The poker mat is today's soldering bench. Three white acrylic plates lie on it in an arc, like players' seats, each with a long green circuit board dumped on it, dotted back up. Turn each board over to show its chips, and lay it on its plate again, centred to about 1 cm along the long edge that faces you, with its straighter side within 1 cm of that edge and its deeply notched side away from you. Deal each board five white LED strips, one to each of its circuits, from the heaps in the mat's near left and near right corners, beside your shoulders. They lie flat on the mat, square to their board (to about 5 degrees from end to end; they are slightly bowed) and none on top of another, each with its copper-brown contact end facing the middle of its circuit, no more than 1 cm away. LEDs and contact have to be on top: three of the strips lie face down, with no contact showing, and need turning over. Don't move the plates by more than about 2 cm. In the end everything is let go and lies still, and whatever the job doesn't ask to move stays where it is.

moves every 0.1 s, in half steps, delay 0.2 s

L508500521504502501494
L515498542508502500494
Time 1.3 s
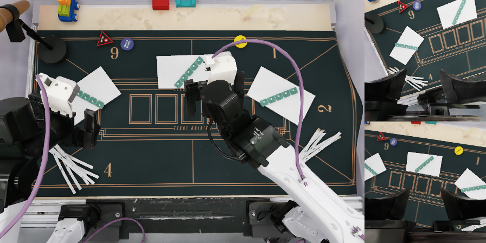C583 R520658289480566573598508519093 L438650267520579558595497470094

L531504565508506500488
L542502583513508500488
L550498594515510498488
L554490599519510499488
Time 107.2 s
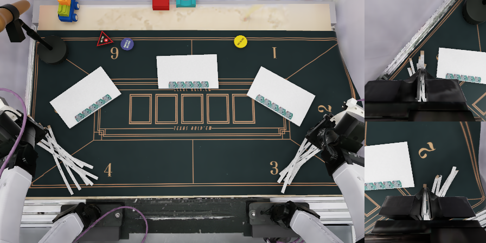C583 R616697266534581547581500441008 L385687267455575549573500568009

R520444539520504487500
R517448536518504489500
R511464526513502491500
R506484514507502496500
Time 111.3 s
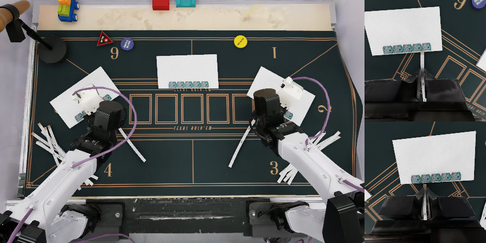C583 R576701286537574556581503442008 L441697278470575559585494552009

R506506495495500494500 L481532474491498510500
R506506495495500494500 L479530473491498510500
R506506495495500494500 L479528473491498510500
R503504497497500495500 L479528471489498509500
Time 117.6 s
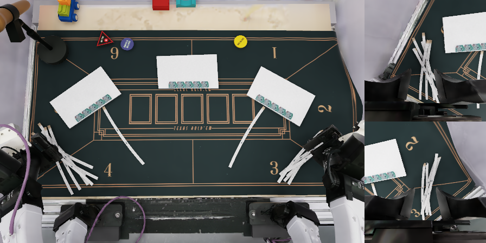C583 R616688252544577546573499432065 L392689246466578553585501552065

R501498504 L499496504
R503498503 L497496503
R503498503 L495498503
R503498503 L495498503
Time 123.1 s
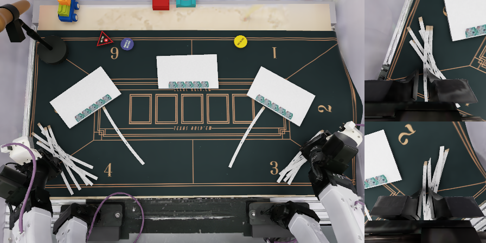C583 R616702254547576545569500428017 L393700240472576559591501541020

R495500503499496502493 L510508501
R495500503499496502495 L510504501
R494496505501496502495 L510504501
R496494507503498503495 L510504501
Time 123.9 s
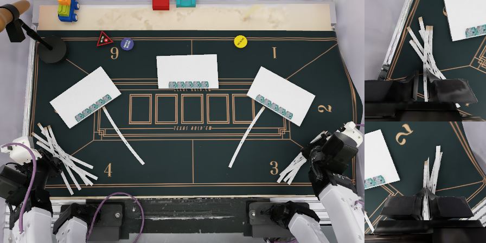C583 R617702253548576544569499427006 L393700240473576559591501541020

R491442518506506500500 L510504501
R490438533511506497500 L510504501
R493442538512506495500 L510504501
R499448533512508493500 L510504501
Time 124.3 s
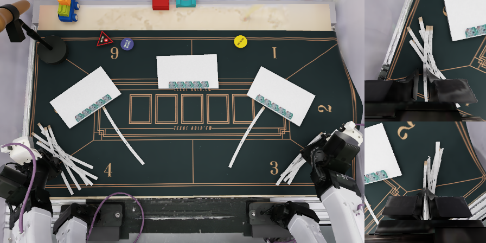C583 R613699252544579542570499428005 L393700240473576559591501541020

R506454531513508491500 L510504501
R509458532515508490500 L510504501
R510458536515506490500 L510504501
R512458539518504489500 L510504501
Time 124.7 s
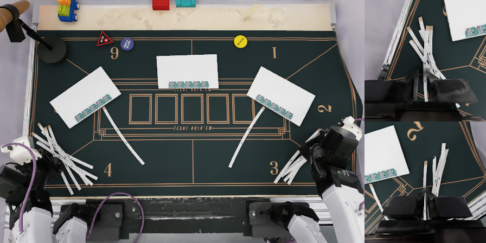C583 R610696254542580542570500429005 L393700240473576559591501541020

R512456543518504489500 L510504501
R513460539517504490500 L510504501
R517462536517506490500 L510504501
R518464532515506490500 L510504501
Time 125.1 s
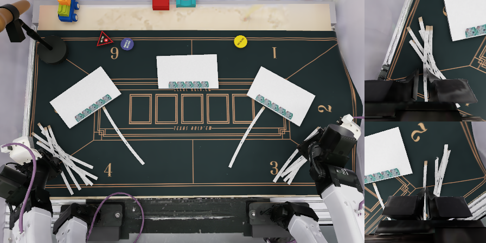C583 R609695256542580543571500430005 L393700240473576559591501541020

R518466530515506490500 L508504500
R518464530515506490500 L510504501
R518464530515506490500 L510504501
R517468528515506492500 L510504501
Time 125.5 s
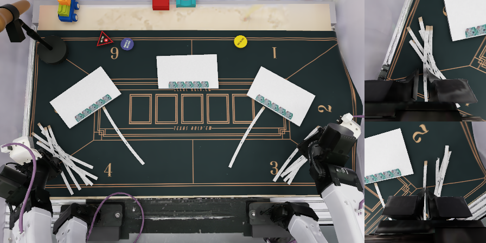C583 R609694257542580543571500430004 L393700240473576559591501541020

R512476522512504493500 L510504501
R506486514509502496500 L508504500
R504490507507502498500 L508504500
R501494504 L510504501
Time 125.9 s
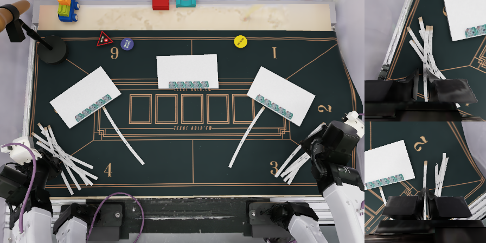C583 R611691259546576546570501428004 L393700240473576559591501541020

R499496502 L510504501
L510504501
L508504500
R499502498 L508504500
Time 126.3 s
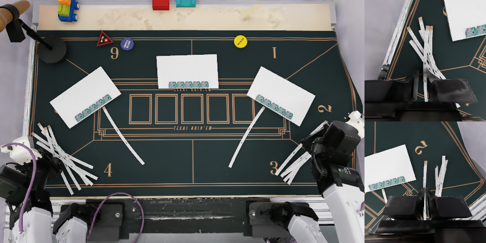C583 R611690261547574547569502428004 L393700240473576559591501541020

R499502498 L510504501
R499502498 L510504501
R499502498 L508504500
R499504498 L508504500
R499504498 L510504501
R499504498 L510504501
R501506496498496501500 L511502497
R503508497498494501500 L515500492495500494500
R512518487498492501500 L512488493495500494500
R519528476498492501500 L513478491495498494500
R526538468498494501500 L507476496499498498500
R523544463496496501500 L496472505503498503500
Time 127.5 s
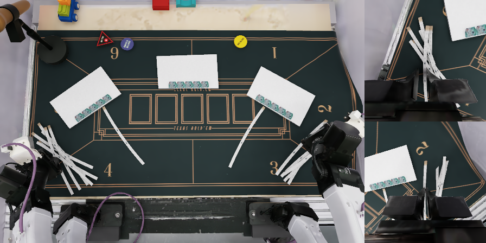C583 R612690261546574549570503429004 L394700240474577558591500541020

R513532477496494501500 L476462518511496512500
R506528487498494499500 L472468523511496514500
R504528493500496500500 L470474523513496514500
R501536490 L471478521511496514500
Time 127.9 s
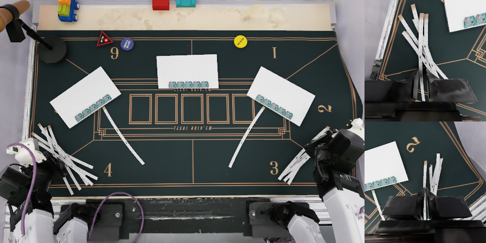C583 R615694256547574548569503428004 L398701237479580555592497540020

R500540485495498503500 L471482521511496514500
R500536487493498502500 L471480521511496514500
R498534485491498504500 L472482519511496514500
R497534480491498504500 L471486521511496514500
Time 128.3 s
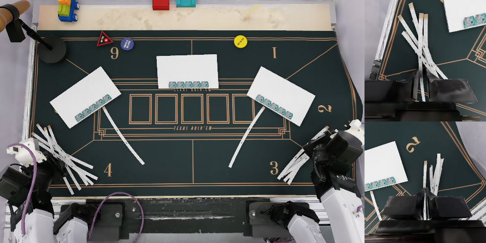C583 R616696257547573549569503428004 L398702237479580556592497540020

R497530480491498504500 L472488519509496513500
R497528480491498504500 L474490519509496513500
R499524483491498504500 L472490519511496514500
R499524483493498502500 L474492517509496513500
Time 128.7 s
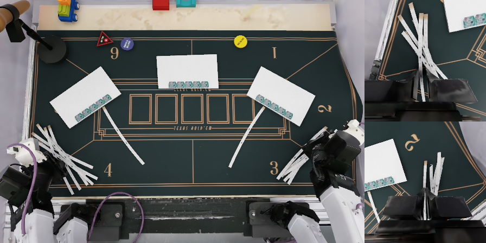C583 R615698256547574548569503428004 L398702237479580556592497540020

R499522483493498502500 L474492517509496513500
R498522485493498502500 L474492517509496513500
R498520487493498502500 L474492517509496513500
R496514491495498503500 L474492517509496513500
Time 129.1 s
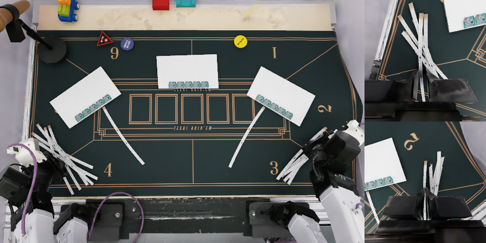C583 R616699256547574548569503428004 L398702237478580556592497540020

R497506495 L474492517509496513500
L474492517509496513500
R500498500500500500504 L474492517509496513500
L474492517509496513500
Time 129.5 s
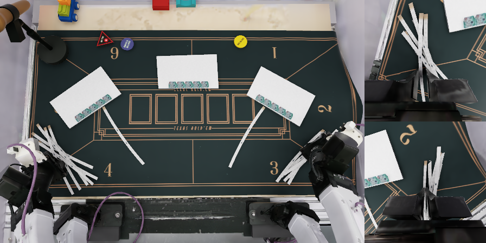C583 R615701254546576546570501428004 L398702237478580556592497540020

L474492517509496513500
L474492517509496513500
L474492517509496513500
L474492517509496513500
L474492517509496513500
R500500500500500500519 L468488516511494514500
R500498500500500500519 L465484513512492516500
R500498500500500500515 L462482510514488517500
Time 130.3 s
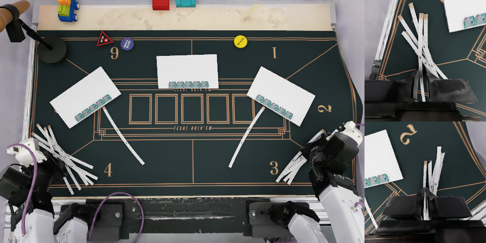C583 R615701254545576546570501428005 L398702237478580556592497540020

L460478509515488519500
R501496502 L460480509511488518500
R503492505502500499500 L460482509510490517500
R504484509505500497500 L462482510508490517500
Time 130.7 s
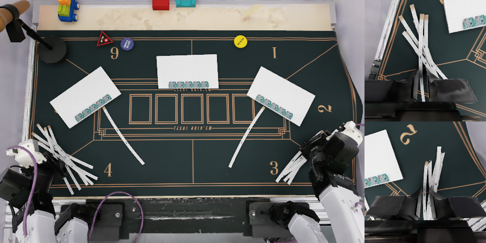C583 R615701254545576546570501428022 L398702237478579558591496541020

R505476512507500498500 L462482510508490517500
R504466507505498497500 L462482510507490519500
R503460503 L462482510507490519500
R502456494496498501500 L462482510507490519500
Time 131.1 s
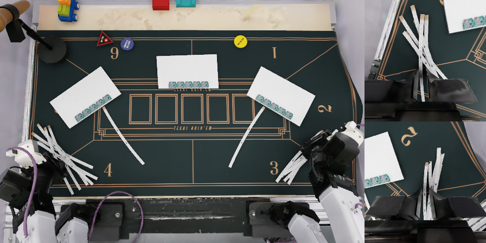C583 R615700254546575547570502429022 L397702237478578558591495541020

R501458490493498502500 L462484510505490518500
R499464483491498504500 L462484510505490518500
R497474480488498505500 L460482509505490518500
R496482484491498504500 L460480509507490519500
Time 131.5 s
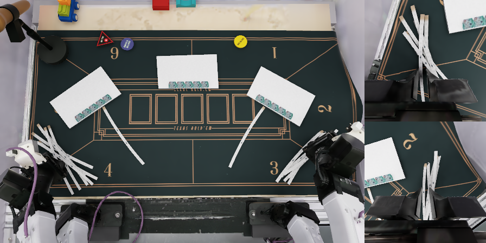C583 R616694253546575547570501428022 L397702237478578558591495541020

R500480494495498503540 L460480509507490519500
R502478501500498500540 L460482509507492519500
R506470508504500499531 L462484510506492516500
R509466513507500498505 L462482510506490516500
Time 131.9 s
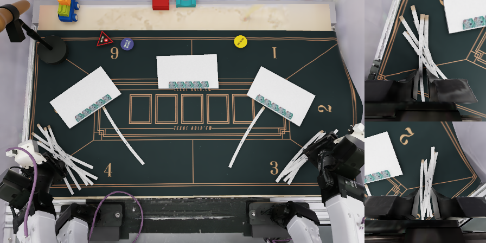C583 R615693250545578543570499428047 L397702237478578558591495541020

R509468513507500498500 L460480509507492519500
R507474512 L459480511507490519500
R503480511 L459480511507492519500
R503482511 L460482509507490519500
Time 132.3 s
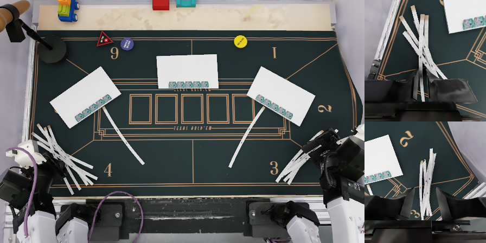C583 R616691250546578543569500428065 L397702237478578558591495541020

R503482511 L459480511507492519500
R502482513 L459480511507492519500
R503484511 L460482509507492519500
R502490509 L459480511507492519500
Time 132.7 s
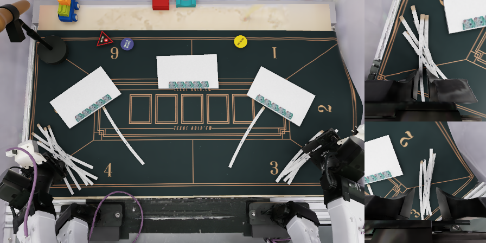C583 R616690250545578544569500428065 L397702237478578558591495541020

R499496502 L459480511507492519500
L459480511507492519500
L459480511507492519500
L459480511507492519500
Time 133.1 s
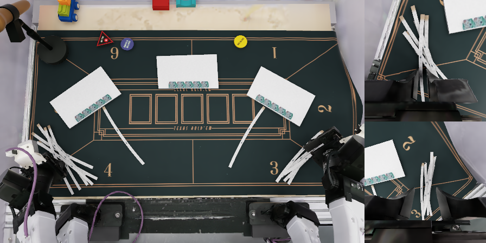C583 R616689251546577545570501428065 L397702237478578558591495541020

L459480511507492519500
L459480511507492519500
L500500500500500500500
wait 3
L500498500
L500492500
L500490500
L501492498
L501494498
L501494498
L501494498
L501494498
L501494498
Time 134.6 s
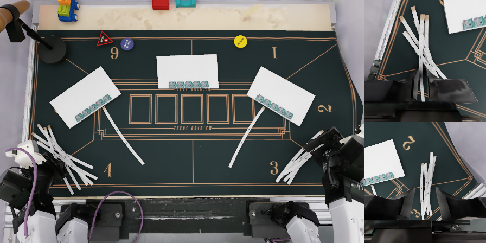C583 R616689251546577545570501428065 L397702237478578558591495541020

L500494500
L498494499
L496494501
L494494500
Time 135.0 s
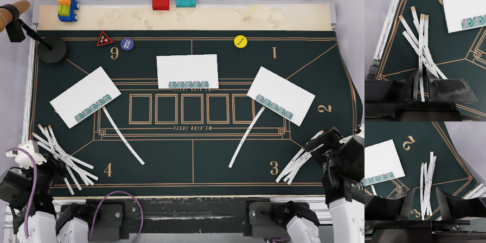C583 R616689251546577545570501428065 L398701237479578558591494541020

L493494502
L493494504
L493494504
L491494504
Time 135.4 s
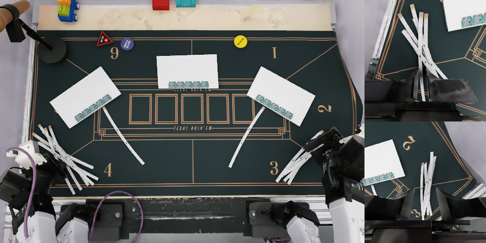C583 R616689251546577545570501428065 L399702236480579557591494541020

L491494504
L491494504
L493494504
L491494504
L493494504
L493496504
L493496504
L491496504
L491496504
L493496504
L493496504
L493496504
L493496504
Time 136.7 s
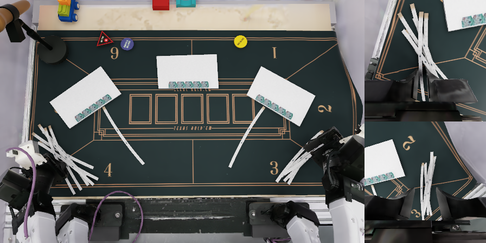C583 R616689251546577545570501428065 L399702236480579557591494541020

L496496505
L499496504
L501498504
hold
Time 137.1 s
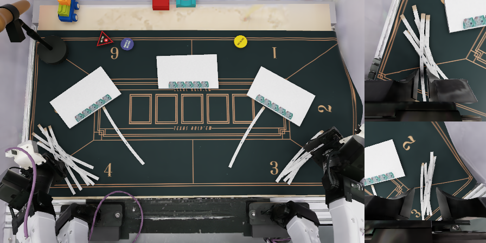C583 R616689251546577545570501428065 L398701236478579557591495542020

hold
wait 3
L502500501501502498494
R502500501 L502500501501502498494
L502500501501502498490
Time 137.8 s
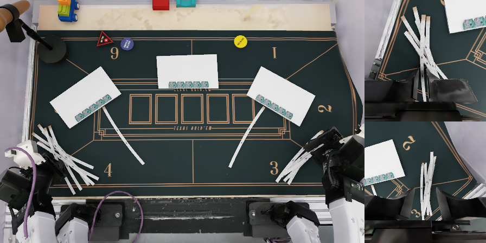C583 R616689251546577545570501428065 L397701237477579557591495542019

L504500501501502498492
L504500499501502498493
L502500499500502500495
L501498498500500500495
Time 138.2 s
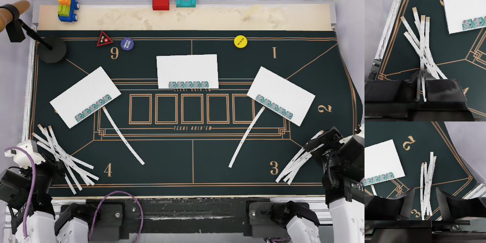C583 R616688251546577545570501428065 L397701237478579558591495542009

L498496499499500502495
L497488497499498502504
L497480497499496504500
L504468495498492501500
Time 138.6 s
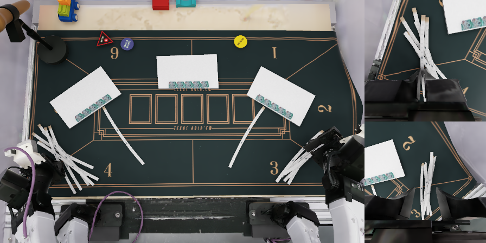C583 R616688251546577545570500428065 L398701237478578558591494541009

L511462491494490498500
L519464491493488496500
L527476493491490495500
L528488491491490495500
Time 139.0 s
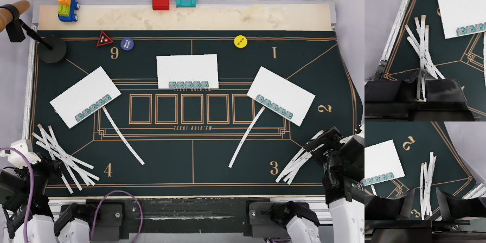C583 R616688251546577545570501428065 L397694239476576560591496542009

L524494490491488495500
L512498489492488498500
L506496493494490500500
L503496497498494501500
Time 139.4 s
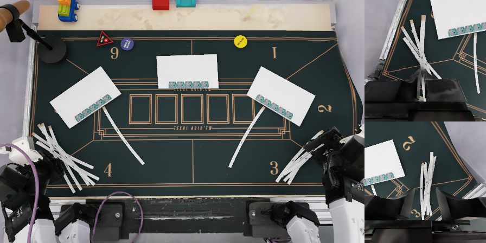C583 R616688251546577545570501428065 L401691240477578559591495542009

L504494501499498504500
L505492506
L505490506501500504500
L501492502
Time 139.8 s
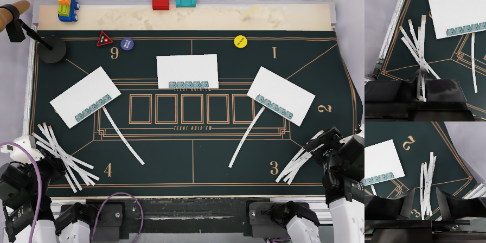C583 R616689251546577545570501428065 L403690240478578559591495542009

L495494496499494504500
L495498496499494504500
L495498496499494504500
L495498494499494504500
